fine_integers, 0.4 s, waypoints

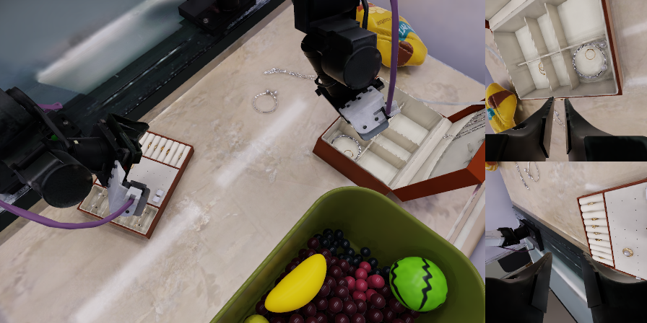R 211 -154 125, 20 74 -64, -5 -64 -76, 39. L 461 165 119, 55 25 -80, -32 -82 -47, 14. Camera 543 -255 622, -30 34 -89, 75 66 0
21080,-15358,12520,-22667,1642,-2035,3870,46109,16486,11851,-25781,6338,-7068,1438

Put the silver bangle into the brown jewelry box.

21077,-15358,12519,-22672,1627,-2028,3950,28086,15493,8397,-29676,7907,-5403,2148
